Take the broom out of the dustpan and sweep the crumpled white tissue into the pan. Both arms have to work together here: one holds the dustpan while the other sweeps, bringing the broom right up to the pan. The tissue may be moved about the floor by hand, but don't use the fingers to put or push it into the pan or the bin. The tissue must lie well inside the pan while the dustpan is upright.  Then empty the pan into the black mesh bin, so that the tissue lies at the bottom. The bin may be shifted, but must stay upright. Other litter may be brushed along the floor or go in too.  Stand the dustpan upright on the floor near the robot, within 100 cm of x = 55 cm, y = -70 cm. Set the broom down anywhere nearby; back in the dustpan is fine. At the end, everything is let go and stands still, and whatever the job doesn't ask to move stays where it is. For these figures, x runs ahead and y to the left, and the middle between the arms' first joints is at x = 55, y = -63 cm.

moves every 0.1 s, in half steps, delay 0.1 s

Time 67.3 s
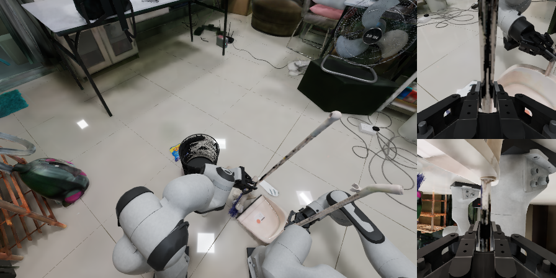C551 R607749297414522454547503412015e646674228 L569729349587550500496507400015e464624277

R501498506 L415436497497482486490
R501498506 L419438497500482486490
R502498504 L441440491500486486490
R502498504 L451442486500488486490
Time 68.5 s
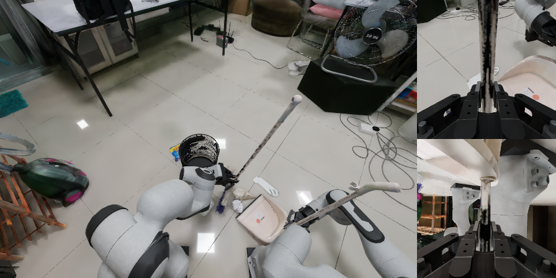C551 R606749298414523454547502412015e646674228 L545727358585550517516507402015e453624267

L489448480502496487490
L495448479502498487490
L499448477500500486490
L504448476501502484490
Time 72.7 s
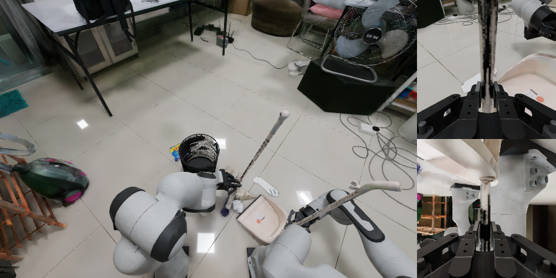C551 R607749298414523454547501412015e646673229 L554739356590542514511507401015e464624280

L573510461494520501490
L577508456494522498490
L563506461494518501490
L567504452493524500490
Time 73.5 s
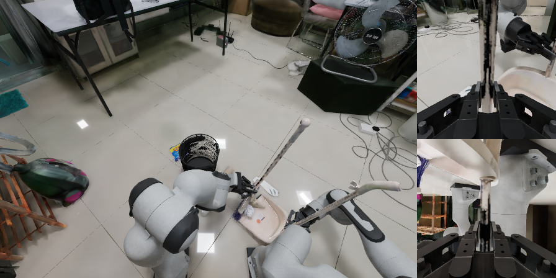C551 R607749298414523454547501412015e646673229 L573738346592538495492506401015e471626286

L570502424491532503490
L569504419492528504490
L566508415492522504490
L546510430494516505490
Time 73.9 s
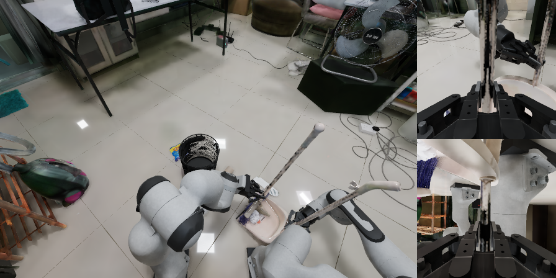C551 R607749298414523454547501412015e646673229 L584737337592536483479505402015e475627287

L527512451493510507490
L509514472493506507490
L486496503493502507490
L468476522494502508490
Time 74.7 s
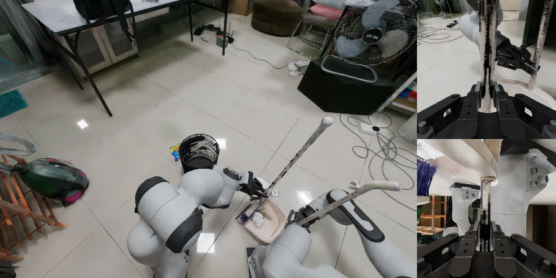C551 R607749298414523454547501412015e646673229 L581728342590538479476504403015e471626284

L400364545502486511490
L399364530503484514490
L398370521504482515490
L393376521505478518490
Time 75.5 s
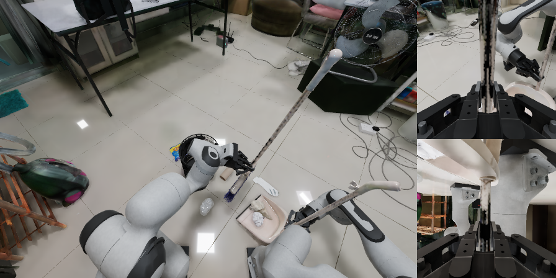C551 R607749298414523454547501412015e646673229 L557691358589546495490508401015e450624262

L399380540507472517490e472520410
L403378542506472516490
L408378541506474516490
L410378542506474516490
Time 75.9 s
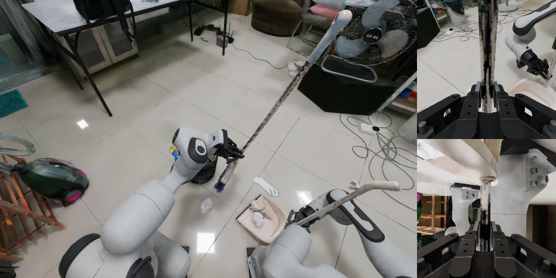C551 R607749298414523454547501412015e646673229 L543672366586550509503513401015e445626251

L437416527503482514490
L462452513500488510490
L486486500497494508490
L495504497495496507490
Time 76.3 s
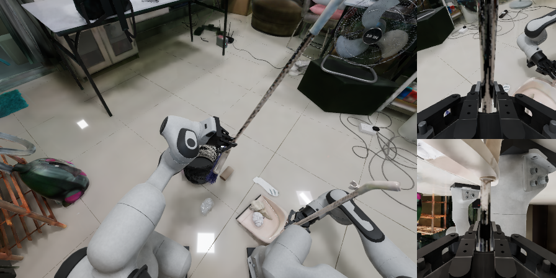C551 R607749298414523454547501412015e646673229 L533659371583552517510517402015e445628246

L498506496495496507490
L497506498497496508490
L497504498498496506490
hold
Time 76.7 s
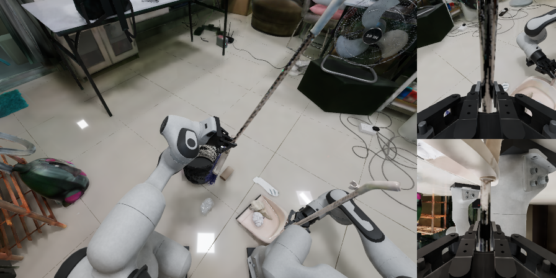C551 R607749298414523454547501412015e646673229 L533660370582554517510515402015e445628246

hold
L497494501
L497494501
L497494501
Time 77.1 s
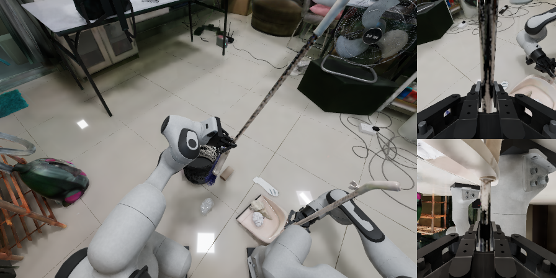C551 R607749298414523454547501412015e646673229 L533660370581556517511515402015e446628246

L499498502
hold
hold
hold
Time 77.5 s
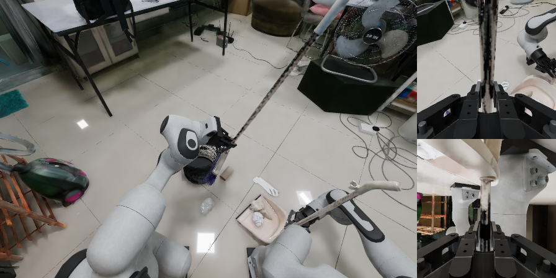C551 R607749298414523454547501412015e646673229 L533659370581555518511515402015e446628245

hold
R506474512503502502490 L478504511499492504490
R514446522508502506490 L456506518502486508490
R514446522507500505490 L457506516500486507490
R511428522507500507490 L447504517502484508490
R509416518506498509490 L441506518500480510490
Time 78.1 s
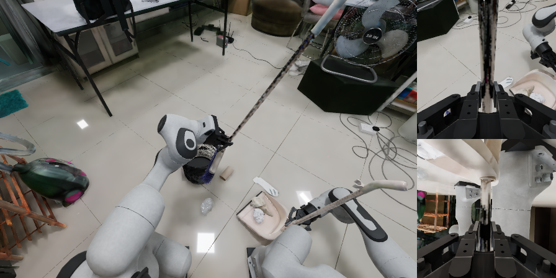C551 R607744301413524457545505411015e645672228 L527660373578558523517516403015e446628244

R505402518506496512490 L433508519501478513490
R506420512503496509490 L448508512502482508490
R493420507502496508490 L446510511502482508490
R479418505498498506490 L440512512500480510490
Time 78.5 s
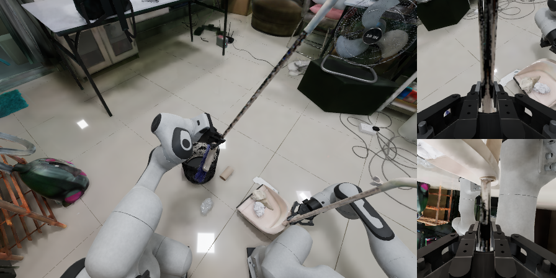C551 R607734305412523458545511411015e644670227 L519660377573562530524518405015e448629242

R466408503497498505490 L433514517499478512490
R470426498 L446512511500482510490
R460428494 L444510515500482510490
R454426493493498503490 L441512515500480510490
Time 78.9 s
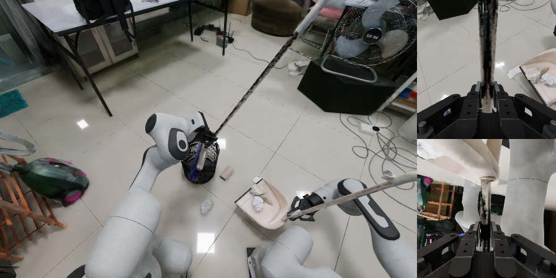C551 R603723307412523459545513411015e642668226 L510660380566566537533519408015e449629240

R444418493493500503490 L433512519501478513490
R454434493494500501490 L446512514502482508490
R453434494493500500490 L445512513500482510490
R451432497493500500490 L441512515500480510490
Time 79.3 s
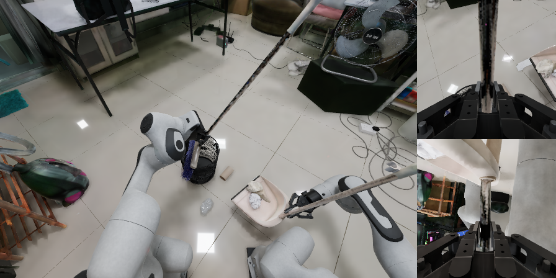C551 R596713308412522459544514411015e638666223 L502661384558569543541522411015e452630238

R443422502494500501490 L431514518501478513490
R453438501 L446512514500482510490
R452438503 L444512515500482510490
R449434506494504501490 L443512516500482510490
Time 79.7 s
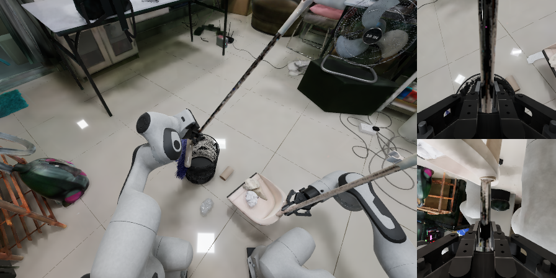C551 R589703308412522459545513412015e635663221 L493662387550572549548524416015e454630238

R443424509494504501490 L433512519501478513490
R454438507494504501490 L445512516500482510490
R452438506 L444512517500482510490
R448434508496504502490 L442512521500480510490
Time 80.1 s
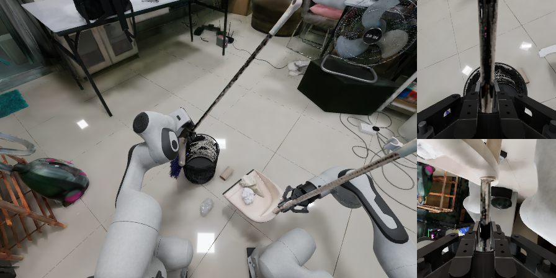C551 R582694309412522459544512411015e632661220 L483662390540574554555528421015e457630238

R440424509496504502490 L431514525501478513490
R451438507 L446514521500482510490
R447440510 L442518523500482510490
R441438515 L441520525499482512490
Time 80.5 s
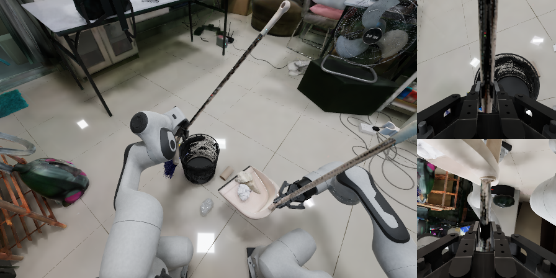C551 R574685311411523460543512411015e630659220 L474662393530575558561531428015e460630238

R433432519496504502490 L432522528498478513490
R445444516 L445520523498484510490
R440448519 L442522523498482510490
R434448525494502501490 L440524524496482509490
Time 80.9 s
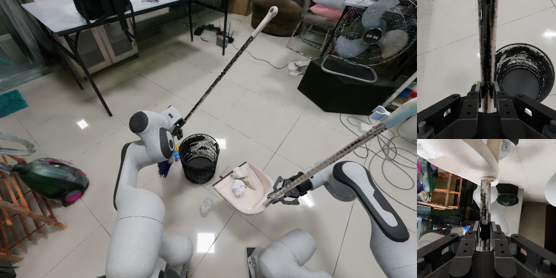C551 R567678313411523462542511410015e629657220 L466664395521577560566534433015e462629240

R428446530493500503490 L434528525495480511490
R439454526494500501490 L445524520496484509490
R444460524 L450526519494486508490
R451464525 L460524516495488507490
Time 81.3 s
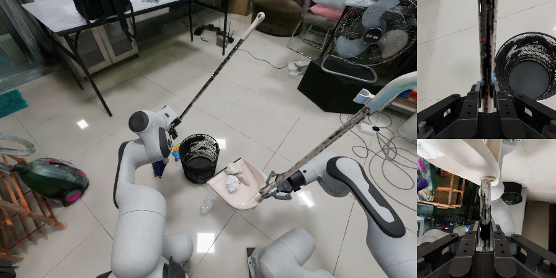C551 R557673316410523462541510409015e629656223 L457667397512579560570536439015e465629242

R457466524 L464522514495488507490
R464466521 L466520513497490505490
R469468520494500501490 L472518512497492505490
R476470517 L476516510498494503490
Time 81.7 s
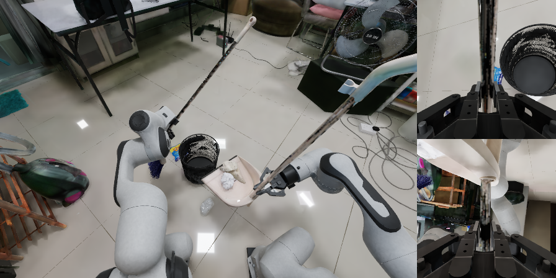C551 R551670319410523463540510409015e630654226 L452669398506580559573537442015e466628244

R479470517 L479516510498496503490
R481470516 L482514509498496503490
R481470516 L482514509498496503490
R480468518 L482516509498496503490
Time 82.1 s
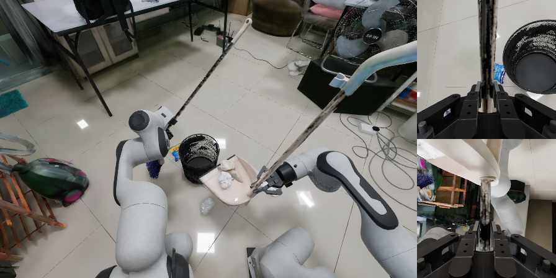C551 R548669320410523463540509409015e629652227 L450671399504581558574537444015e466628245

R486470517 L484514509
R490472515 L487512508
R495474511 L493510507
R498476510 L494508505
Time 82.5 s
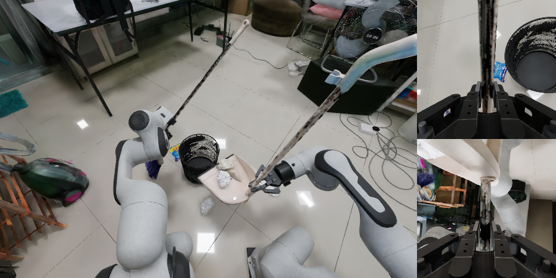C551 R547668321410523463540509409015e629652228 L448672399503581558574537444015e467628246

R498476510 L497506505
R497480508 L498504503
R498486506
R499494504
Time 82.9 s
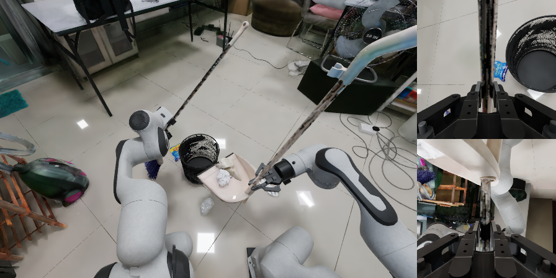C551 R546666322410522462540508409015e630651229 L448673400502582558574538444015e466627247

hold
hold
hold
hold
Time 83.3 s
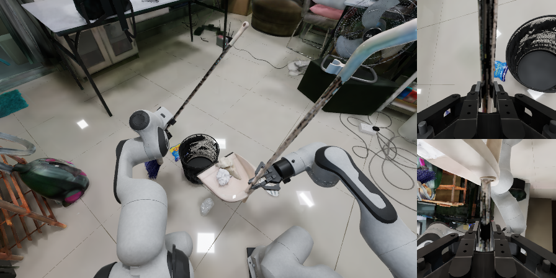C551 R546665322410522462540508409015e630651231 L448673400502582558574538444015e467627247

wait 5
R501500496
R501500496
R501500496
R501500496
R501500496
R483498510497502498490 L474516502495492504490
R464498524493504495490 L448532505490484508490
R456498532493506495490 L438538506490480508490
R437498549491508492490 L432548511487480508490
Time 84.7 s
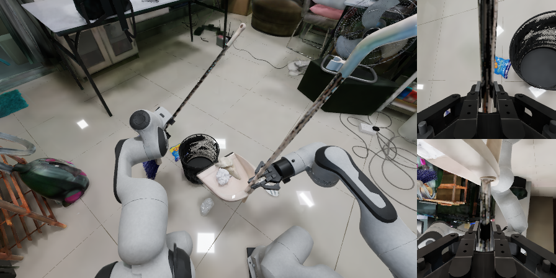C551 R545664323409521463539507408015e630650231 L444674400497582557575539447015e467627248

R422500560488510489490 L430550513488480506490
R413498569486510488490 L431550515487480508490
R410498574486510485490 L430548517490478508490
R411496579486510485490 L429546519489478509490
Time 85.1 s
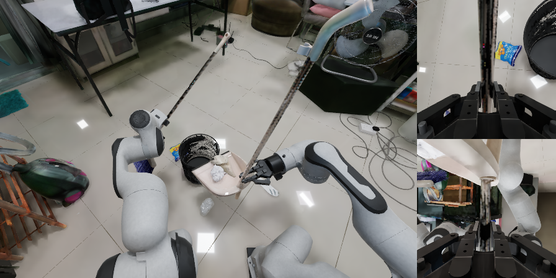C551 R536664329408520466535501406015e628646236 L433681400488585550579539453015e469626253

R413494581487510484490 L430544520490478508490
R414490582484510484490 L430544520490480508490
R416486583483512483490 L429544521490480508490
R417482584483512483490 L429544521490480508490
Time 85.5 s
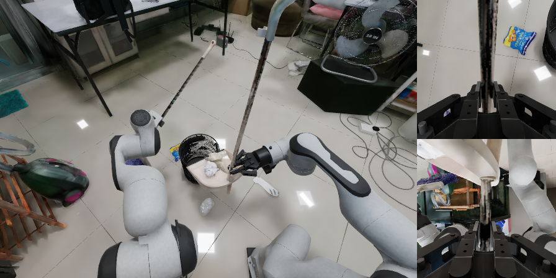C551 R523662340407522470529490405015e623638247 L421688401476587543582541461015e468625261

R419476585478512482490 L428546520489478509490
R422470585475512480490 L428548520489478509490
R425468584475512480490 L429546521490480508490
R425468587473512479490 L429548521490480508490
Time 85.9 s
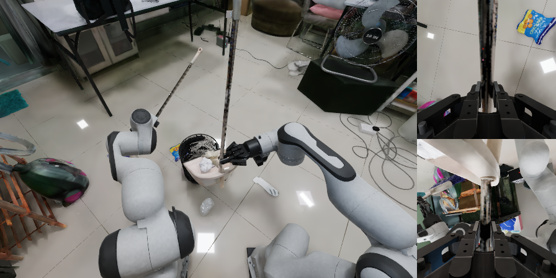C551 R515659349407523472523479405015e616632255 L411693401468588535584544468015e466624267

R426466590472512481490 L425548521488478506490
R429470585472512481490 L429548519488478506490
R431474589470510479490 L426550519487478508490
R433476593467508477490 L423554517485476507490
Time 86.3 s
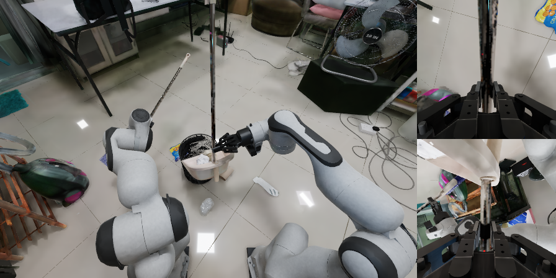C551 R507653359407526474515464408015e608628263 L400700403460587528585547475015e462624275

R442482584470504479490 L432548514485478507490
R448486588468500480490 L429550514484478506490
R454490587468498483490 L429548514484478506490
R459494584469496481490 L432546514485478507490
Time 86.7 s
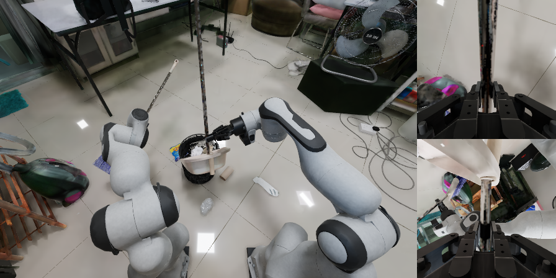C551 R500648371408527473509447416015e595625274 L388707404452586517585550483015e454625284

R467500565480496484490 L452534513488484504490
R468504556483496483490 L462534510489488502490
R470502547483496486490 L469530506489490502490
R473500542482498487490 L472528502491490503490
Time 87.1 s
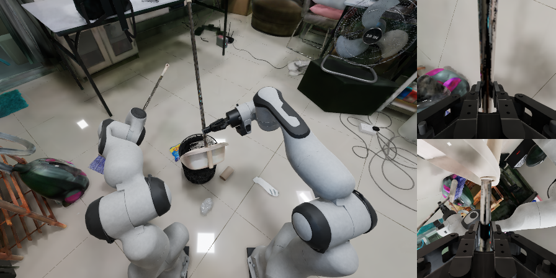C551 R497647378409528469507439421015e585625282 L381711406449586511585552487015e448626290

R475502539485498487490 L474528502491490503490
R479506537486498488490 L478526500492492502490
R483508532488498489490 L480524498492492502490
R484508530490498490490 L480522498490494500490
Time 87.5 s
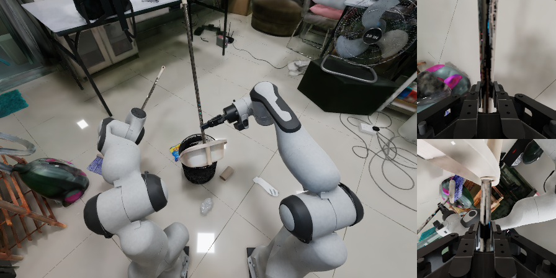C551 R495646382410528467506434425015e579626287 L378714406448585507584553490015e445628293

R485508529490498490490 L480522498489494502490
R485508529490498490490 L480522498491494503490
R487510523492498490490 L485518497492496502490
R489512519494498491490 L492516497493496500490
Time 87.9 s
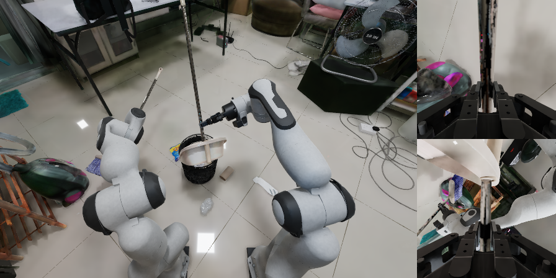C551 R494645385410528466506431428015e575627290 L375716406447584504584554491015e443628294

R491512513494498491490 L495512497493498500490
R493510510496498492490 L498510496493498500490
R494510508495498494490 L498508496493500500490
R494510508495498494490 L499508494493500500490
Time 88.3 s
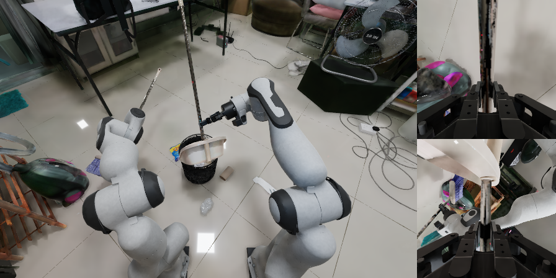C551 R494646386411529465505430429015e574628292 L375716406447585503584553492015e443629295

R494512508496500495490 L499508497
R493510507 L500506500
R495506504 L502504501
hold
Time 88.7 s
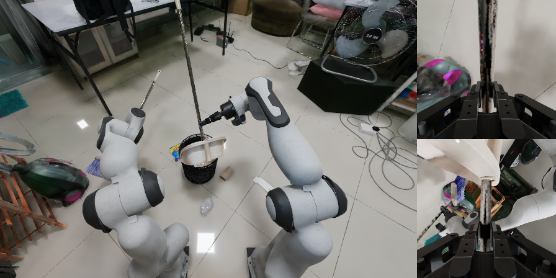C551 R493647387412531465503429430015e572628293 L375717406447585501584553491015e442629296

R501496498
R502494497
R502496497
R502498497
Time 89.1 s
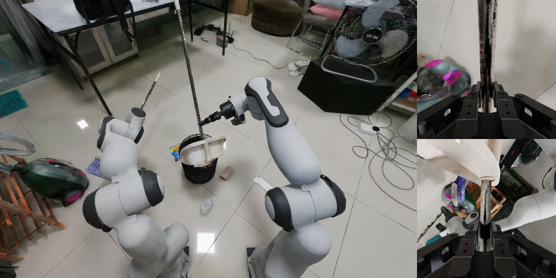C551 R492647387412531465503429430015e572628293 L375717406447585501584553491015e442629296

R502498497
R502498497
R502498497
R502498497
R501498496
R509500472505498503490 L488526492496494502490
R518502449509496504490 L477554487492490502490
R522506440513494506490 L473566486491488503490
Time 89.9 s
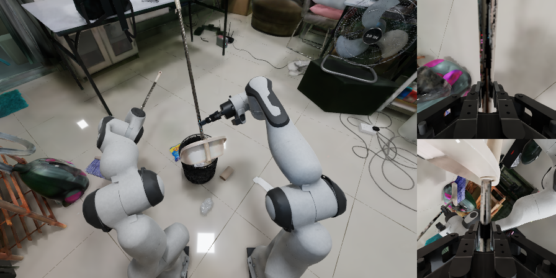C551 R493646386411530465504429430015e574628291 L373719405446584499584554490015e441630297

R527512419518494505490 L479580488490488500490
R531518407524494507490 L488582489491490499490
R531520395526494508490 L494580488493492500490
R524520409521494508490 L497558493494492501490
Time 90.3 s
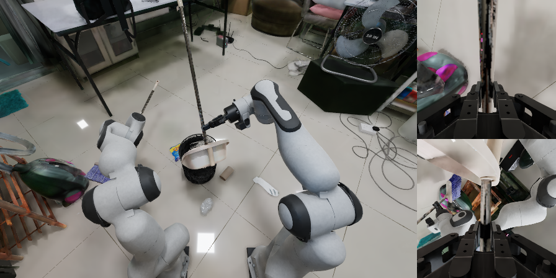C551 R497646378412530464507433426015e581626286 L371729402447584492585553490015e438632301

R526522406523494509490 L501558488494494501490
R529526406526496508490 L503562485494494501490
R531530400529496508490 L502570480493494500490
R525528415524496507490 L504560481494494501490
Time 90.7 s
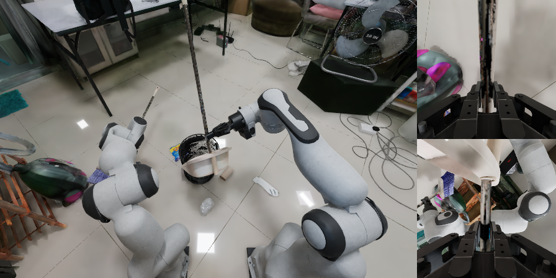C551 R502646366412529463512439422015e592625276 L371737400447584488585552489015e436634304

R530530414526496508490 L505564479493494500490
R535536415529496508490 L504568476493494500490
R538542410531496507490 L507574473493494500490
R531538424527496507490 L506562477496494499490
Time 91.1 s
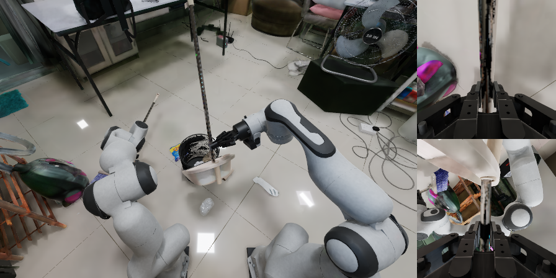C551 R507649354411528463518447417015e604627265 L371747397448584483586550488015e433637308

R532540422527496507490 L507564476496494499490
R536544420529496508490 L506566477496494499490
R539550415531498507490 L505574475493494500490
R531544431528498505490 L506562480496494499490
